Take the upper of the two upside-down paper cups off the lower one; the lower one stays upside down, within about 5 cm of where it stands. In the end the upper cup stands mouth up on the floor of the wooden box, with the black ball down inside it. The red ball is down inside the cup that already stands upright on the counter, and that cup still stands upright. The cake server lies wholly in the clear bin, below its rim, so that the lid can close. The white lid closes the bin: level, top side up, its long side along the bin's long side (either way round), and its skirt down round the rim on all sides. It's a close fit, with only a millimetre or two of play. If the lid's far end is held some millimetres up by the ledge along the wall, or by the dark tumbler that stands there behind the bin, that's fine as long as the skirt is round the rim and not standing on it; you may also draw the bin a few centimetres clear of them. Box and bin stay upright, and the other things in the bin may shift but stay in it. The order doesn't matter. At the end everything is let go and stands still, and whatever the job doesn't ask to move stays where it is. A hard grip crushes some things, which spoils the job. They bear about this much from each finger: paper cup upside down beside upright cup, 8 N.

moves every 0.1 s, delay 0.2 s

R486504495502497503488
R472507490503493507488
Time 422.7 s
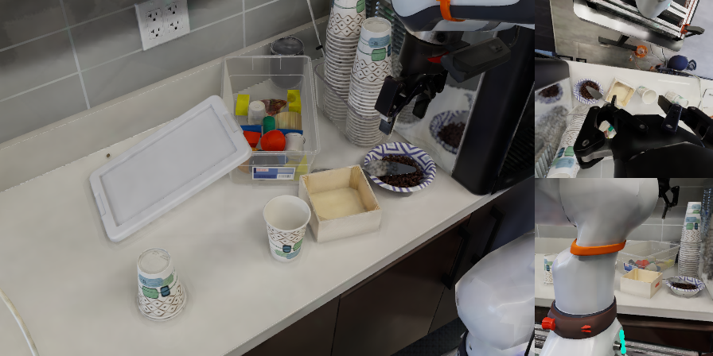C546 R553679455487598485429481433089e599580355

R459510485505490510490
R464509486505491509500
R463508484506491510500
R461507483506490511500
R456507481507489513500
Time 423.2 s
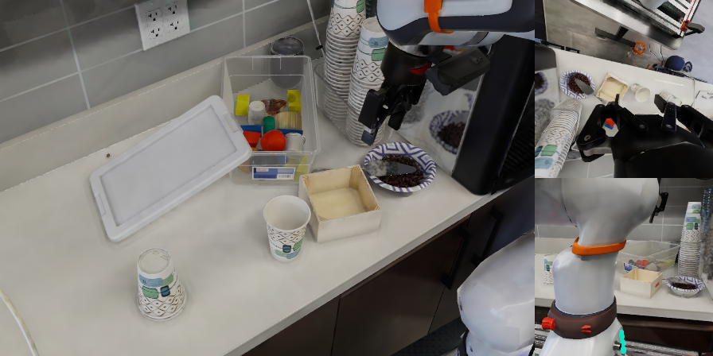C546 R543682452483598487435479427076e600581356

R465505484506491511500
R464506483506491511500
R462506483506490511500
R457507481507489513500
R465506484506491510500
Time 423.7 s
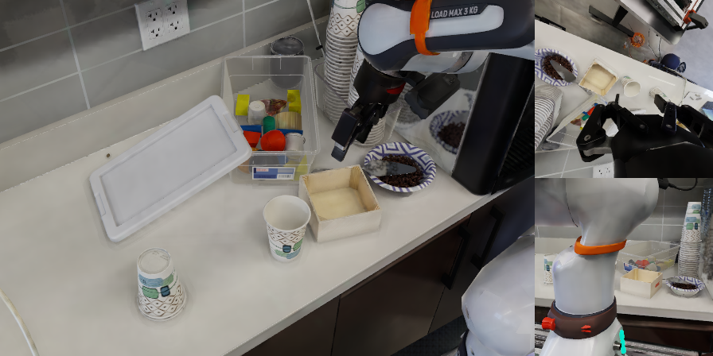C546 R529686447473596490447476419076e602581356

R465506484506491511500
R463507484506490511500
R458508483506489512500
R466507486505491510500
R465509488505491510500
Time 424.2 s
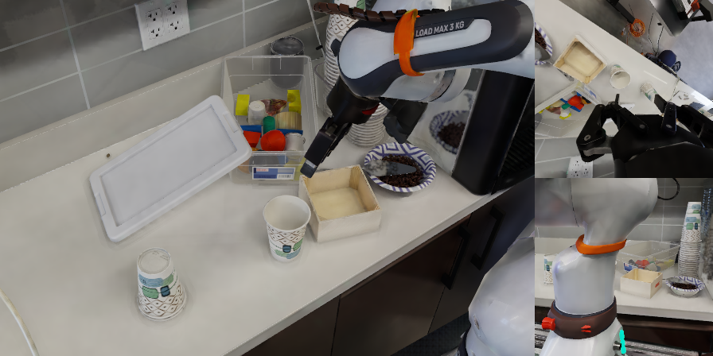C546 R515689441463592492460476412076e604581359

R463510489505491511500
R458512487506489512500
R467511490505491509500
R466512490505491508500
R464512490506491509500
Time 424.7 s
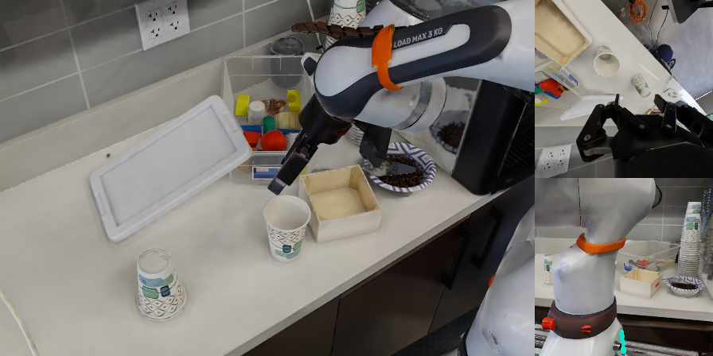C546 R500691435452587492474477406076e603580365

R458512489506489511500
R466510493505491508500
R464510494506491508500
R461509495507491509500
R455510493507490510500
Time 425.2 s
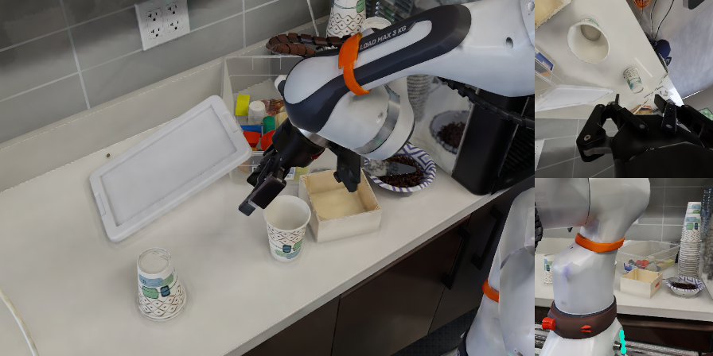C546 R487696429443582490487479403076e597579374

R463509496507491508500e459498511
R461511498507491507500
R459511498508491508500
R453511493508489510500
R460510494506491508500
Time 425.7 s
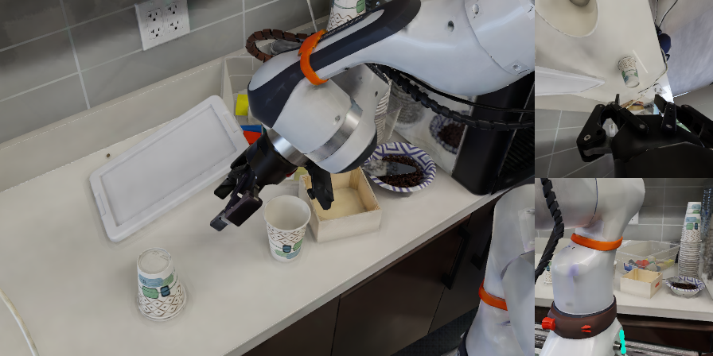C546 R474699424435575488500484401076e586579379

R458511494506490508500
R456511494506490509500
R454510493507490511500
R460509495506491509500
R467514497506493507500
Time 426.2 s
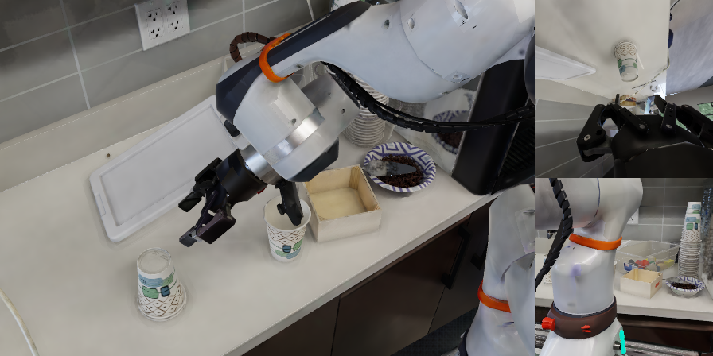C546 R461702419429569484513490401076e571579379

R474516499505495505500
R479517500504496505500
R482516500503496504500
R485514500503497503500
R486511501502498503500
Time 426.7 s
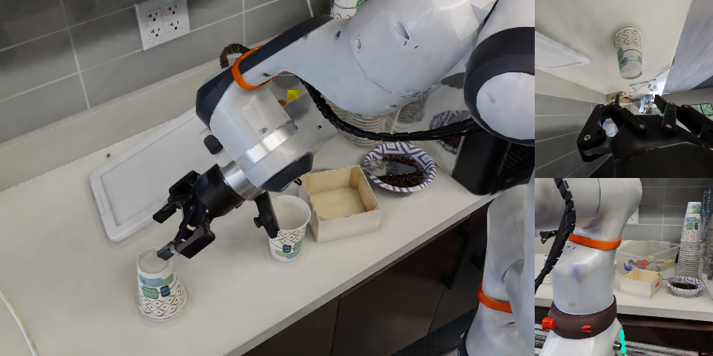C546 R452707417426564482521496402076e559582379

R488508501502498503500
R488507500502498503500
R489507500502498503500
R489506501502498503500
R491504501502499503500
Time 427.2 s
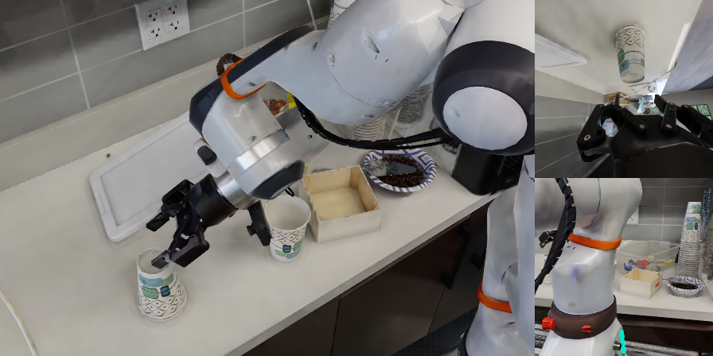C546 R449712416425563481523497403076e553584379

R493501502502499502500
R494500502
R495498502
R495498502
R496498501
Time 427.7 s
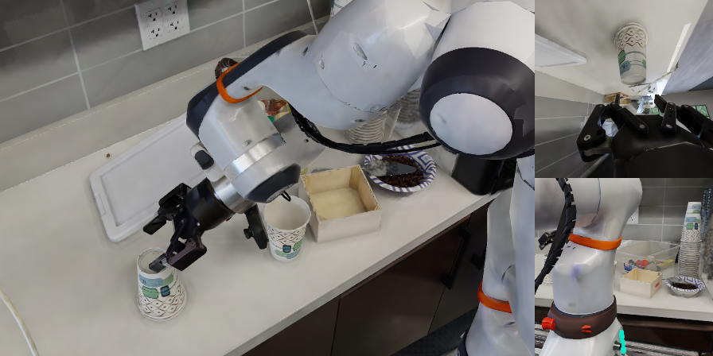C546 R448713416425563480524499403076e551585379

R497499501
hold
hold
hold
hold
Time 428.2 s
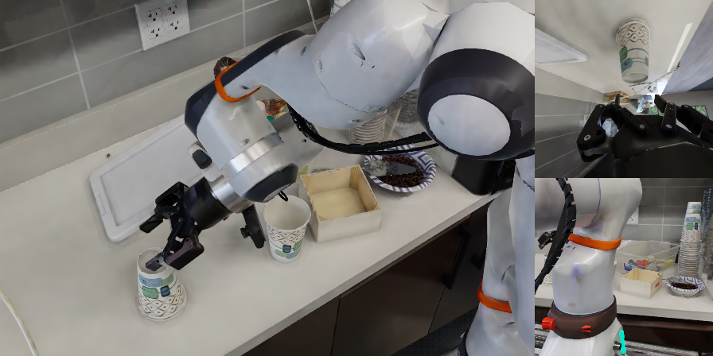C546 R446713416424562481525500403076e550585379

hold
R500508502
R500515503
R500519503
R500521503
R499518502
R498515501
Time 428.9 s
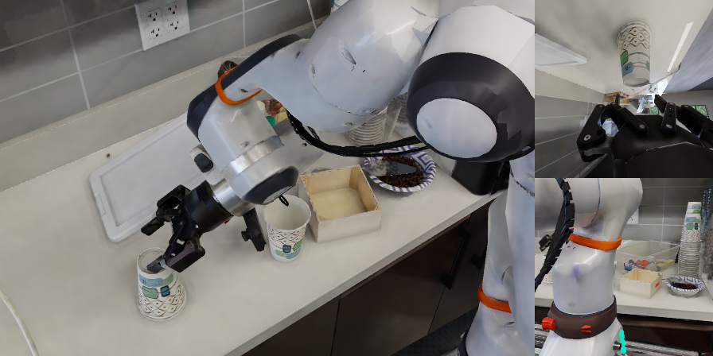C546 R447716417424562481524500403076e548587379

R498512501
R499511501
R499510501
R500508501
R500505501
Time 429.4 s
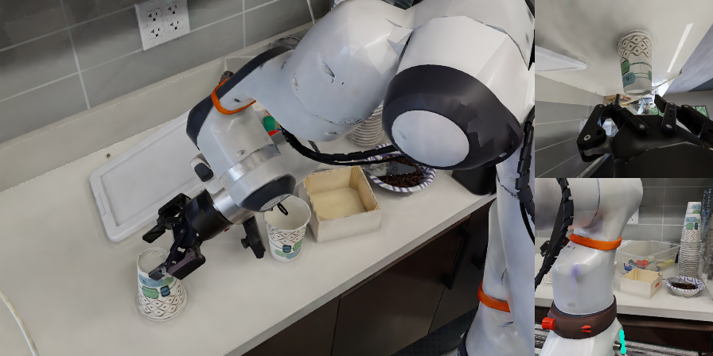C546 R446721417424562481525500403076e543589379

R500502501
hold
hold
R500500500500500500485
R500501499500500500485
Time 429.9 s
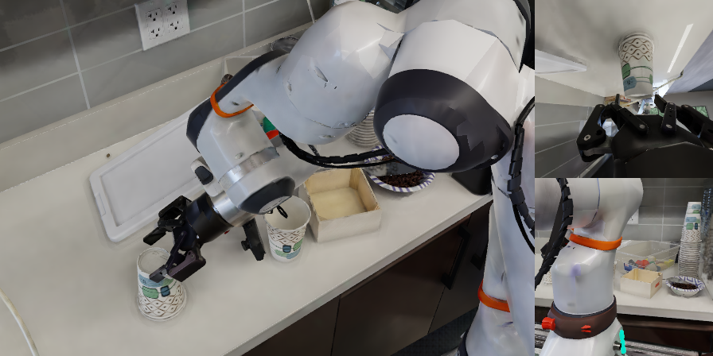C546 R446723417424562481525500403076e542590379

R500501499500500500487
hold
hold
hold
hold
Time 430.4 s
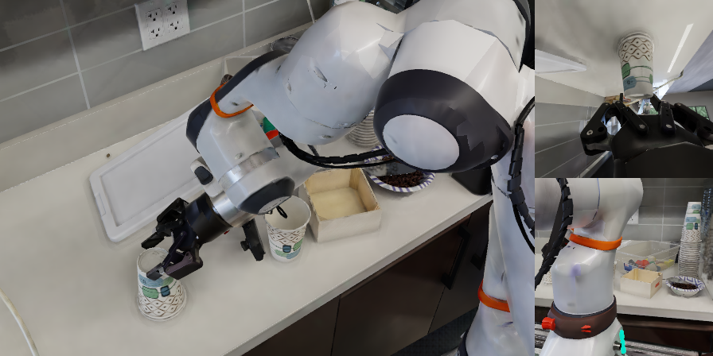C546 R446723417424562481525500403061e542590379

hold
R501504500
R501506500
R501510500
R501513500
R500514500
R500514500
R499512501
R499511501
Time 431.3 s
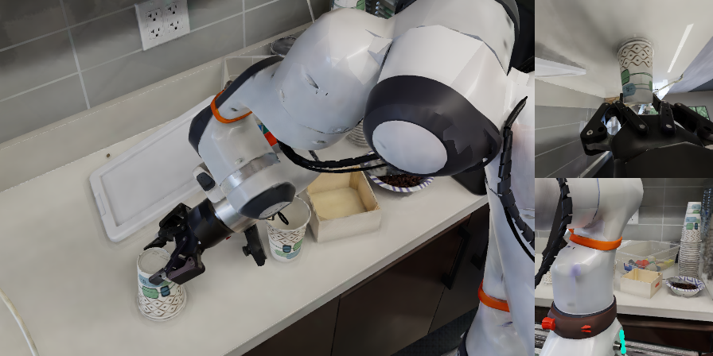C546 R447727417424562481524500403061e539591380

R500512501
R501515501
R501514501
R502514501
R503514500
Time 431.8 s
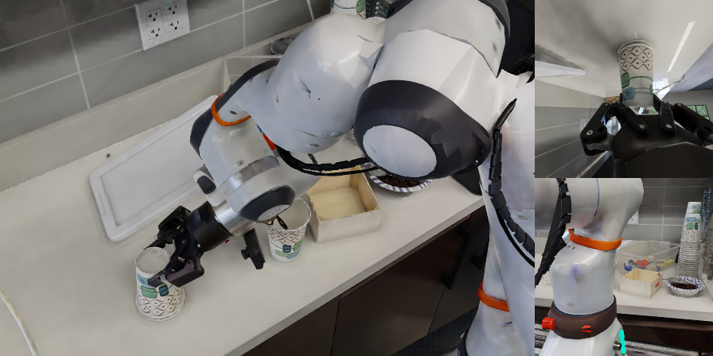C546 R446728417423560480524500403062e538593380

R503513500
R503513500
R503513500
R503513500
R503513500
R502503500
R500492500
R500477500
R501461499
R502441498
R503427496
R505422495
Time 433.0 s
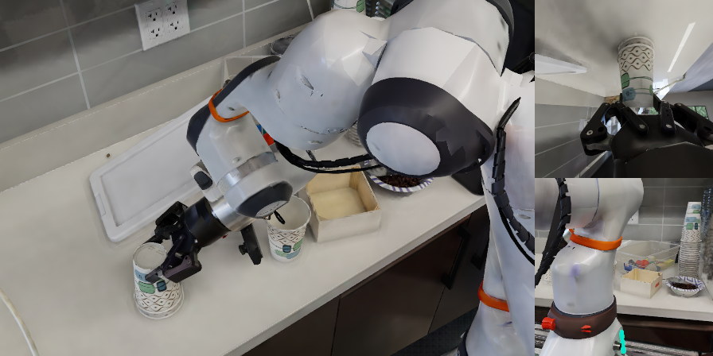C546 R445725418423561481525501403062e540591380

R509423493
R512437492
R514450491
R514470491
R513485492
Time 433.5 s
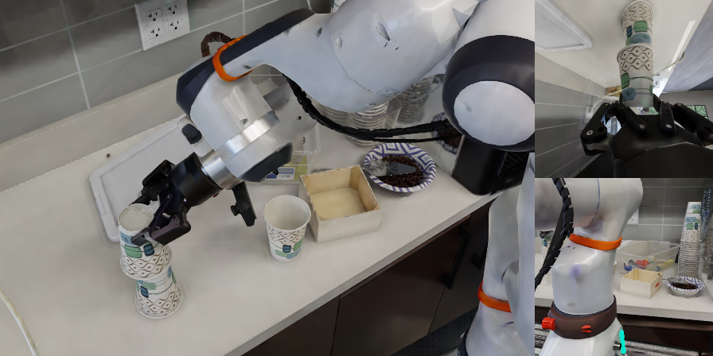C546 R442700419423561481525502403062e556583379

R511495492498501498500
R510499493499501497500
R508499494499501497500
R507497495
R506496495
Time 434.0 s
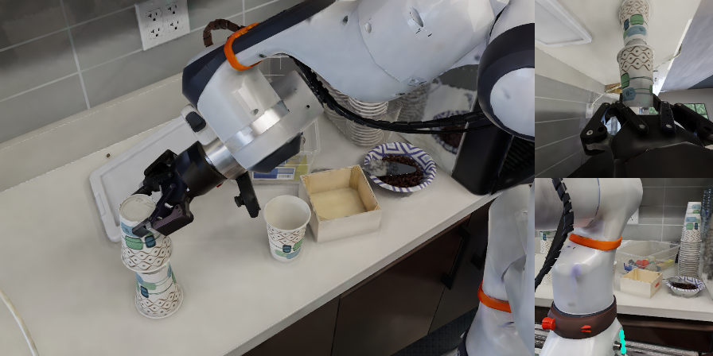C546 R444695418423560481525501403062e563581379

R505496497
R504497499
R503498501
hold
hold
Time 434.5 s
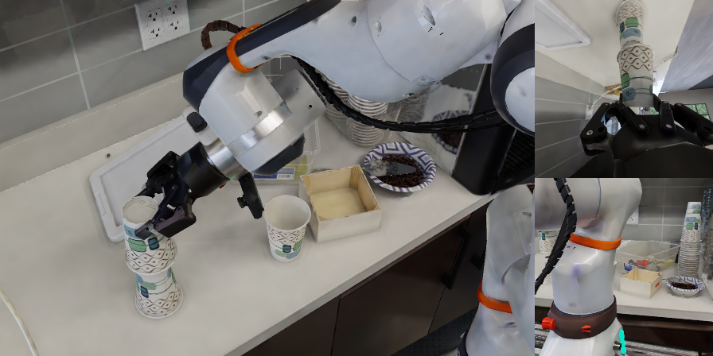C546 R446694417424562481524500403062e565580379

R498502500
R498502500
R498502500
R498502501
R498502501
R498502501
R498502501
R498502501
R498502501
R498501501
R498500501
R498500501
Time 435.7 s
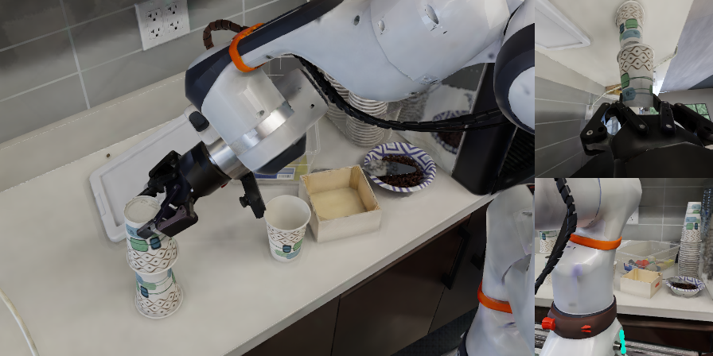C546 R446694417424562481524500403062e566580379

R498499501
hold
hold
hold
hold
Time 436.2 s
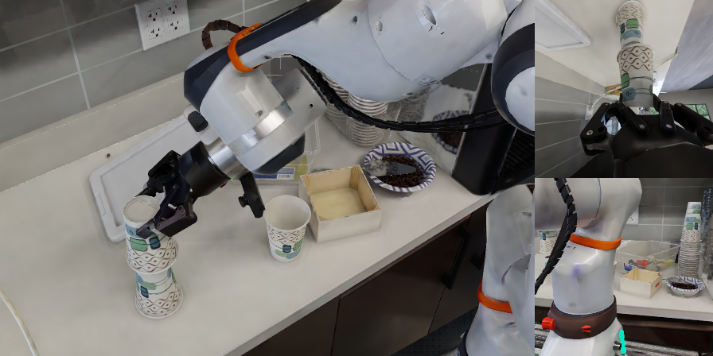C546 R446695417424562481524500403062e565580379

hold
R514499506499502495500
R527499513499504490500
R539497520499505486500
R547493522499507485500
R552490521499507486500
R554489518498508486500
